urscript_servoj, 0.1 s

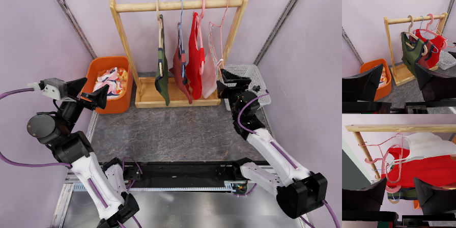R joints 18 57 42 19 18 88, 360 -200 356, 100 2 6, 6 -1 -100, 73. L joints 37 37 60 3 54 -18, 227 293 478, 91 -33 24, -33 -94 -6, 85. Camera -111 14 855, 49 3 -87, 1 -100 -3
servoj([0.3055, 0.9965, 0.7272, 0.3286, 0.3132, 1.5307]) # right
rq_move(36) # right
servoj([0.6451, 0.6413, 1.0397, 0.0546, 0.9482, -0.3105]) # left
rq_move(0) # left

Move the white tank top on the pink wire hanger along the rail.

servoj([0.2791, 1.0381, 0.7897, 0.3574, 0.2797, 1.5317]) # right
rq_move(37) # right
